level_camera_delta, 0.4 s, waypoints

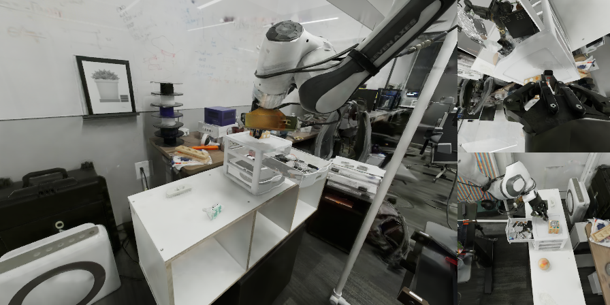R 113 180 637, 2 79 61, -100 -1 5, 18. Camera 687, 2 38 92, 100 -6 0

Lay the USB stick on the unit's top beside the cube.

R500512499500500500483
